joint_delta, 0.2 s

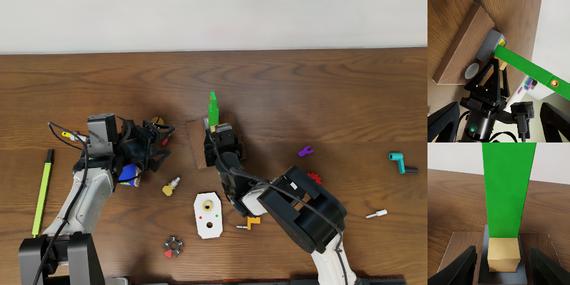R joints 41 126 49 60 26 8, 433 24 71, 94 23 -25, 23 -97 -1, 47. L joints 3 91 51 -12 47 -68, 375 149 149, 47 -70 -54, 58 -22 79, 70. Camera 50 42 932, 38 -1 -93, -3 -100 0

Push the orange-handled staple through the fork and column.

R509489479507508503501 L500500500500500500499
